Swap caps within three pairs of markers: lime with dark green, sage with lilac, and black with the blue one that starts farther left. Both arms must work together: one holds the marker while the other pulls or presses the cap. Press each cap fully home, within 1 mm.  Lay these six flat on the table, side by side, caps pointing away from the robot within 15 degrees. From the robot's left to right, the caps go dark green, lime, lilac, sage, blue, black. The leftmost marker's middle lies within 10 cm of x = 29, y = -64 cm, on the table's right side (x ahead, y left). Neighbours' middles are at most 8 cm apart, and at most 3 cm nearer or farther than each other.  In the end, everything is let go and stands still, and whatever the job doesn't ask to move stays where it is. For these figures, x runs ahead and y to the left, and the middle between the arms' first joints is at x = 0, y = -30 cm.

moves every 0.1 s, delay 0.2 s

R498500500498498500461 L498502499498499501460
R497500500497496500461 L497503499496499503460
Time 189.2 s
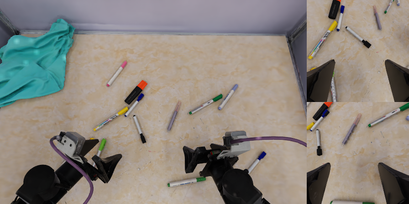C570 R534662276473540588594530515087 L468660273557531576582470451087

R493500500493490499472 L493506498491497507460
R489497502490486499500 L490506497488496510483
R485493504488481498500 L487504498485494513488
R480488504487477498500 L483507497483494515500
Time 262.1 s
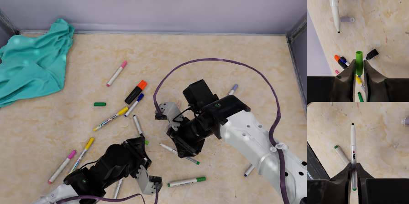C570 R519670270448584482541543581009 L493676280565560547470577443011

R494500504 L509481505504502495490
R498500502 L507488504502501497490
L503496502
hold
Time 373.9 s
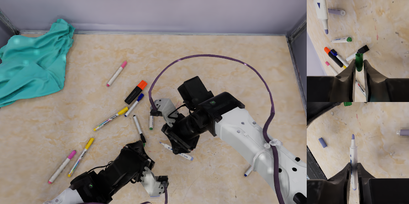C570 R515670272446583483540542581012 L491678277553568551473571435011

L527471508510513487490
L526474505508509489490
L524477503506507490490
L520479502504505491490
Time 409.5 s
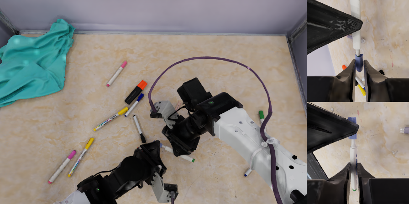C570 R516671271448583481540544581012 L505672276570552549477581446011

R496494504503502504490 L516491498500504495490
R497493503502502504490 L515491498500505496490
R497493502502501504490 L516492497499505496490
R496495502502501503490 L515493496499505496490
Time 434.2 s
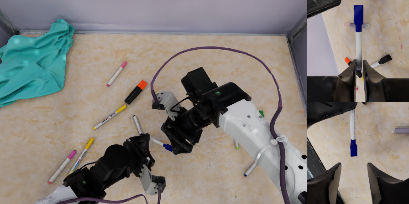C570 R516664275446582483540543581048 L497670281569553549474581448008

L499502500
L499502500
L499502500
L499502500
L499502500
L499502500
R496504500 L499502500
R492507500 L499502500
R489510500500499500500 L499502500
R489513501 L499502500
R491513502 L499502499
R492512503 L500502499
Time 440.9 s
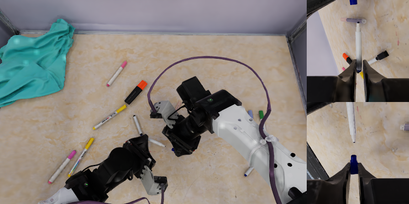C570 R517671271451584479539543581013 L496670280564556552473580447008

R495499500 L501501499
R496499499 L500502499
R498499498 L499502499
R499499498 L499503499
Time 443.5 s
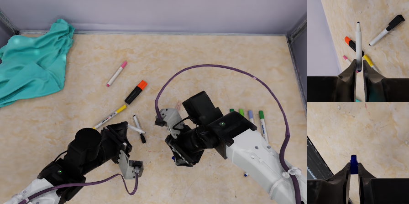C570 R517668264446584490550541576013 L478668291565554554476581447008

R497501506506520495490 L484493504498503500492
R495501503507523494490 L486491506497500499492
R495502496507527493490 L493490508495492499492
R494500496508530493490 L500488511494485500492
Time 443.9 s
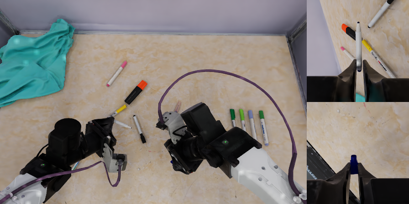C570 R515667260448585501562538568013 L468668294564556552475580445008

R494500500509533492490 L510488509493479500492
R495502502508535492490 L513493508490475500492
R496503502508536491490 L509498508488471500492
R497504502508536491490 L505502508487468500492
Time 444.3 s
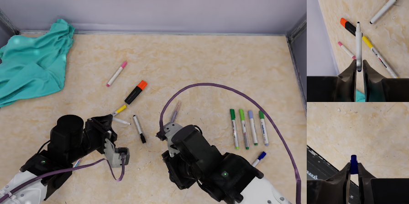C570 R513667253455588514578531555013 L468666295558559556481577439008

R498503502508536491490 L504502507487467500492
R500503501507537490490 L504501506487467500492
R502503500506537489490 L504500506488467499492
R503503499506537489490 L503499505488467499492
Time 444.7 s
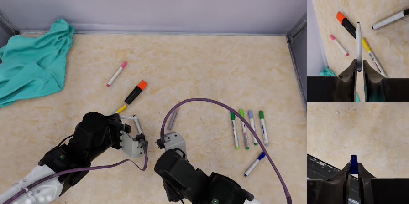C570 R510667248466590528591524534013 L473667297544566561496569428008

R501503500506537489490 L504499503488467498492
R499502501507537489490 L504499502488468497492
R499503501507536489490 L505499500489468496492
R499505501507536489490 L504500499489468496492
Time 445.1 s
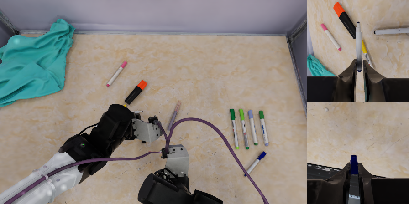C570 R509669242483592534599515507013 L477667299528573563518560422008

R501510499506535488490 L505500498489468496492
R501513498506535488490 L506499498490469496492
R502519499506532489490 L506499497490469495492
R502523500506529490490 L506498496491469495492
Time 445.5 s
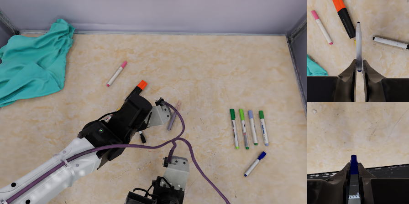C570 R506671237502593536597506478013 L481668301515578560541551424008

R504525504507522491490 L507498496491469494492
R502526508507515493490 L507498495492469494492
R501524511507509495490 L507498495492469494492
R501524513507505496490 L506498494493469494492
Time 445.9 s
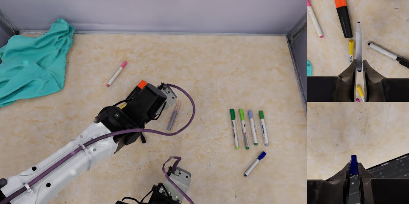C570 R506679232517593532589499455013 L485668302506583556564540434008

R503522512507502496490 L507499495493469494492
R505521511507501495490 L506499494494470494492
R505516512507501495490 L507501495495470494492
R505512512506500495490 L507502495495470493492
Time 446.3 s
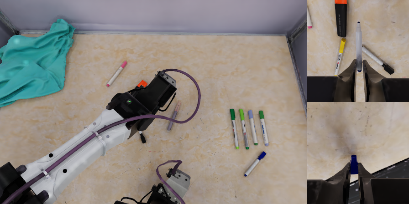C570 R505684232519593532587500450013 L489668303499587550582529451008

R506509512506500494490 L508502496496470493492
R507508511506500494490 L508502496497470492492
R508507511506500493490 L508504496497470492492
R508506511506500493490 L508506496498470492492
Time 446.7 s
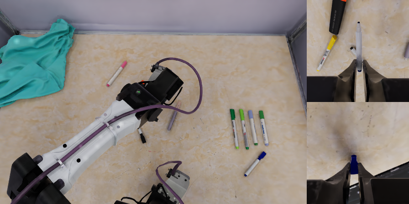C570 R504686233518593532586501449013 L493670304495589545594519473008

R507503510506499494516 L510510498499470491492
R505498509505499496516 L510514498499470491492
R505491508504500497515 L510518498500473492492
R504486507504500497500 L510520499500476492492
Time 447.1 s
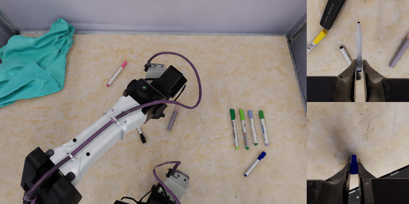C570 R505687233521592533586499449020 L496673305491590542600510499008

R505474507504499497500 L508521499501482494492
R504462509504497498500 L506524499501488496492
R507451513504492501520 L503527497500492499492
R511445516505487503520 L502527497500495500492
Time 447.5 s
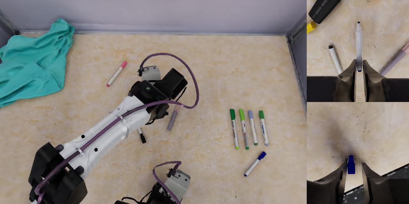C570 R507686233523591534586497449028 L499678305490591540598502520008

R520451519505480503515 L502522497
R526461522505475502500 L501517497
R532476524504472501500 L501510498
R532487523504469500500 L501506498
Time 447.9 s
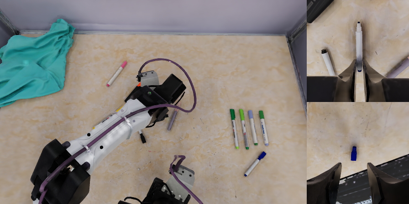C570 R508673236512592537591505459048 L499685305489591539597501524008

R526492523504468502500 L500505496
R520493521503466504500 L499505495
R517494520502466505500 L498504495499499503518
R516494520501465506500 L498504494498499503518
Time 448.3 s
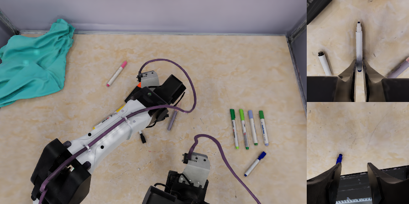C570 R519668241502592540598506482048 L500686306491591541597499524008

R515492519501465507500 L498502495498500503516
R514491518501464507500 L498498495499500503500
R514489518501463508500 L498491496
R513487517501462508500 L498485496
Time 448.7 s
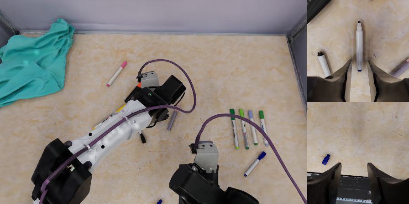C570 R528668246488592537599511506048 L500687306490591540597499525025

R514487517500462508500 L497471493
R514486515500462508500 L497458493500499501500
R513483514500463508500 L491454484501497501509
R511481515501465508500 L486451474502495500509
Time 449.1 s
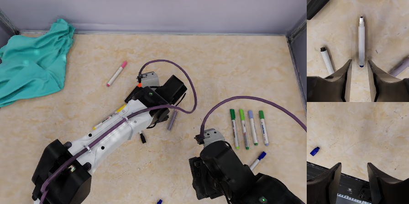C570 R535666251474592528593517532048 L499685304488592538597502525025

R506481513502469508500 L485453472503495499507
R505483511502473507500 L484461471504494499500
R504484509501477506500 L485472477505494499500
R503485509502480506500 L484484479504494500500
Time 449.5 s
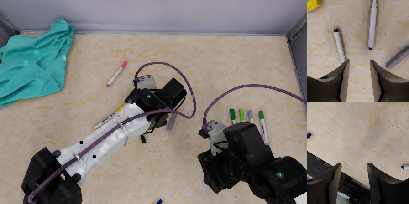C570 R541664255464592516582523553048 L497678296486593535596504528034

R503486509502484506500 L487489484505494500500
R501487508502486505500 L492486491506495498500
R500487508502489505500 L495482496507496497500
R499488508502491505500 L497481500507497497500
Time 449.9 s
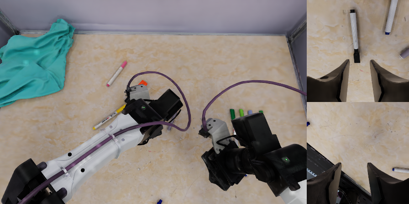C570 R544662256460591509572526564048 L492678288483593533595506532034

R499488508502492505500 L497482501507498498500
R499488508502493505500 L497485499507498498500
R498488509503493505500 L496487498506498499500
R499488509503493505500 L496486498506498499500
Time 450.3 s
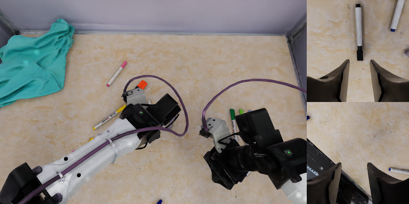C570 R545662256458591505567527569048 L491678286483593533594505535034

R498489508503495504500 L498484502507498498500
R497489508503496504500 L498482503507499498500
R496490507503497504500 L498481505507499498500
R496490507503497504500 L499480506506500498500
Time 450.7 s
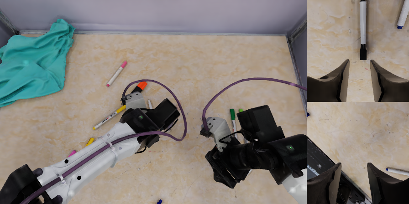C570 R546661257458591503564528571048 L490680283482593533593505536034

R496490508503498504500 L499480506506500499500
R496490508502498504500 L498481505506500499500
R496491507502498504500 L498483504505500499500
R497495504501499503500 L498488503503500500500
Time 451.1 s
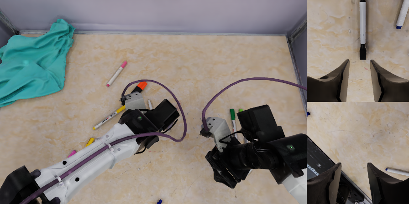C570 R545660257457590503563528572048 L490679284483592534593504536034

R498499500 L499496501
L499503499
L499504498
L500504498
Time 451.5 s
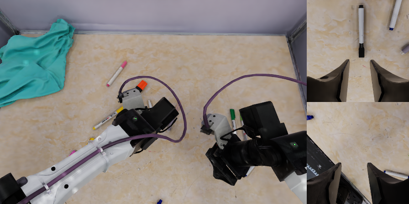C570 R544659259454589504561529574048 L490674285484591539593501537034

L500504499
L500504500
L501504500
L501503501
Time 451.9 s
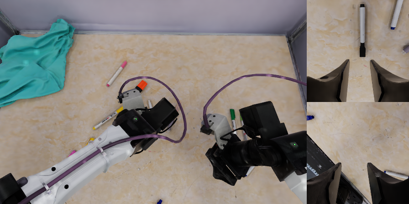C570 R544659259454589504561529574048 L490674285484591538593502536034

L501503501
L501502501
hold
hold
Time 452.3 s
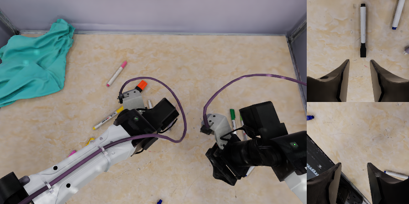C570 R544659259454589504561529574048 L490675285483591538593503536034

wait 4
L502504500
L502508500
L504516501
L505522501501499499500
L504521500
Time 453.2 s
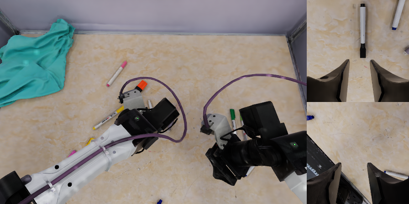C570 R544659259454589504561529574048 L490676285483591537593503536034

L502522498
L501520497
L500519497
L499518497
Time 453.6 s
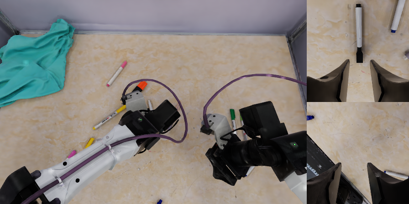C570 R544659259454589504561529574048 L491680286484591538593502536034

L499517497
L499517497
L498516497
L497515496
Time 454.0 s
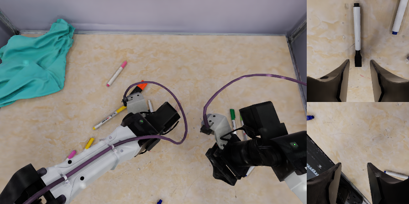C570 R544659259454589504561529574048 L492683286484591538593501536034

L497514496
L497511496
L497510496
L497509496
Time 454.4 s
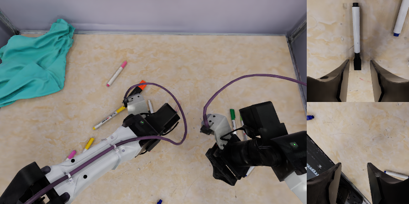C570 R544659259454589504561529573048 L492686286484591539593501536034

L497508495
L496508495
L496508495
L497507496
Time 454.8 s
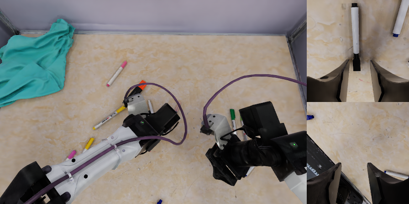C570 R544659259454589503561529573048 L492686286484591539593500537034

L497506497
L497506497
L497506497
L497506497
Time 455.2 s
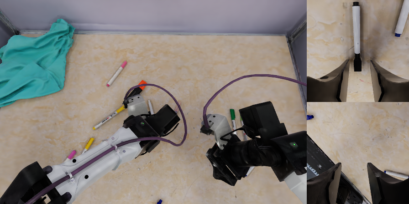C570 R544659259454589503561529573048 L492686286484591539593501537034

L497506497
L497506497
L497506497
L497506497
L497506497
L497506497
L497505497498499501466
L497505497498499501466
L496504496498500501478
L495504495498500502489
L495504495498500502489
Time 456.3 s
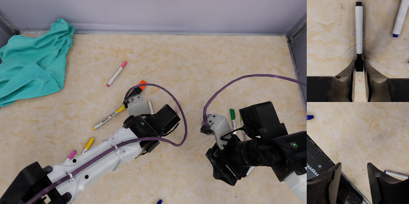C570 R544659259454589504561529574048 L492687286484590540593500537012

L495504495498500502489
L495502495
L495501495
L495492495
L495485495
L496470496
L496455496498502502490
L500447499499507502490
L503443503500511501490
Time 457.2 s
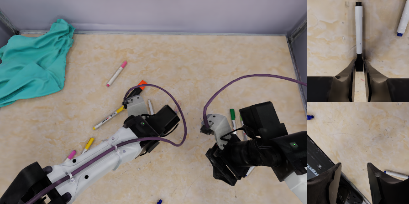C570 R544659259454589504561529573048 L491686285482591537593503537012

L502450502500518503490
L500456501500523505490
L500461500500527507490
L502464501501529507490
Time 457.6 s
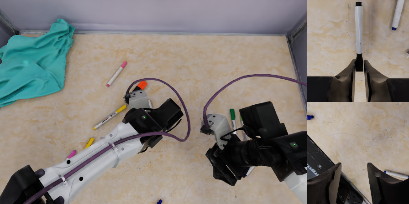C570 R544659259454589504561529573048 L491678285481591536595509530012

L503465504503530507490
L503466506504530507490
L502466507505530507490
L502466509506530506490
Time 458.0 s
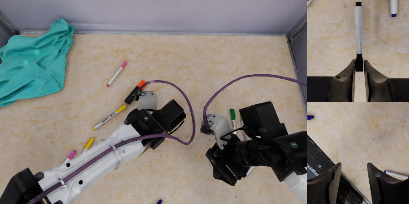C570 R544659259454589504561529573048 L490676283481591536598519504012

L503467509507530506490
L502470509508530506490
L502473508509530506490
L502475509509530506490
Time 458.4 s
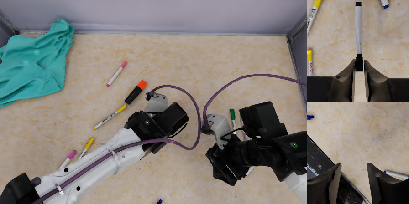C570 R544659259454589504561529573048 L489674283483590540594527478012

L504475510510530505490
L505474512511530504490
L506473512512530503490
L508473512513530503490
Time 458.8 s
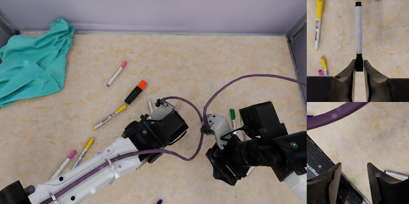C570 R544659259454589504561529573048 L487674282487588546582536454012

L509472513513530502490
L511473514514530502490
L511473514515529501490
L512473514515529500490
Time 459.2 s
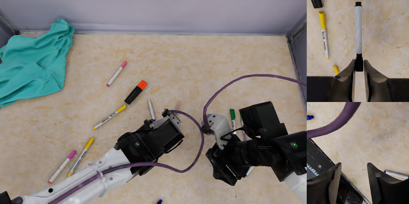C570 R544659259454589504561529573048 L486674281494585552563543436012

L513472513516530499490
L515471514516530498490
L516471513516531497490
L519472513515531496490
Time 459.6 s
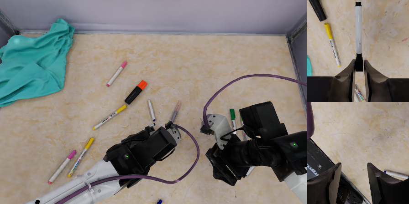C570 R544659259454589504561529573048 L484674282503581558542552425012

L520473512515532495490
L521473512515532494490
L521472512515532492490
L520471514516531491490
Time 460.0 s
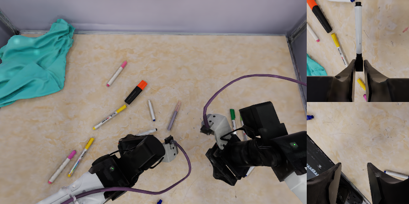C570 R544659259454589504561529573048 L483674282516577561519559421012

L519469515516531491490
L520469514517532490490
R495500504499498501500 L521468512517532490490
R490501507499497501500 L522468511517533489490
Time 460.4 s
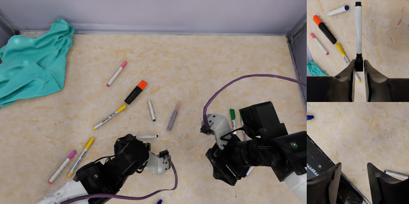C570 R544659259454589504561529573048 L483675282532573560498564423012

R477502515497493503500 L523467510517532488490
R466501524496490505500 L524466509517531487490
R465498525498490506500 L524466508515525488490
R461496525498489508500 L531467504514522488490
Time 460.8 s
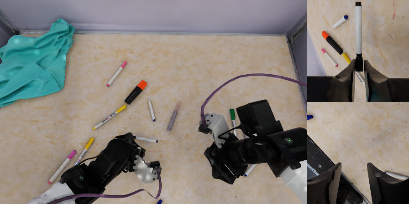C570 R543661260455589500560531573048 L483676283548568555481569430012

R459495524498489509500 L538468500513519489490
R458495524497488509500 L538471497512516489490
R462498518497488508500 L541476494509513491490
R469499511497490507500 L541482491507510492490
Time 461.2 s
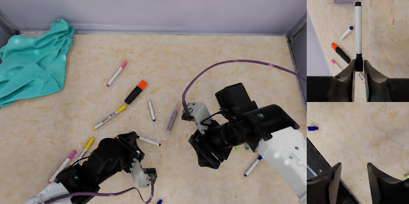C570 R533662268452587493553536577048 L486674283560562551474575439012

R474498506498491506500 L539485492506507493490
R477497504498492505500 L535481497506504493490
R480497503498493505500 L531477502506502492490
R483496502498494504500 L526473507506500491490
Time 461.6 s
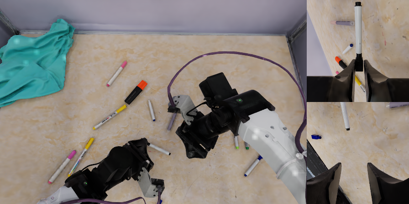C570 R526663273449585488547539579048 L495676277564561546468576443012

R486497500498495504500 L526471509506500490490
R487497499498495504500 L526471509506500490490
R487498498498495504500 L527472508506500490490
R486498499499495503500 L527472507506501490490
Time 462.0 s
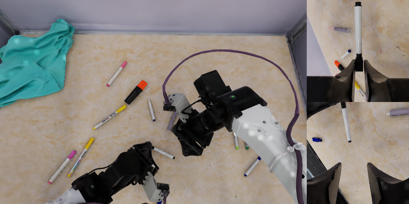C570 R524664274448584486545541580048 L498677275564562546467576443012

R486498499499495503500 L527472507505501490490
R486497500500495503500 L525471508505501490490
R488497501500496504500 L523471509505500490490
R489496502500496504500 L520471510505500491490
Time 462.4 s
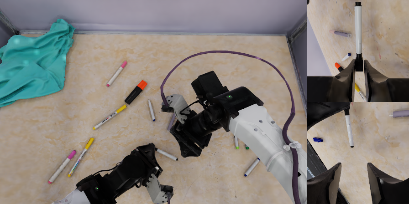C570 R523665273448584484544542580048 L500677274564562546467576444012

R490496502500496504500 L519472510505501491490
R490496502500496503500 L518472510505501491490
R490496502500496503500 L518473509505501491490
R491496500500497503500 L516475508504501492490
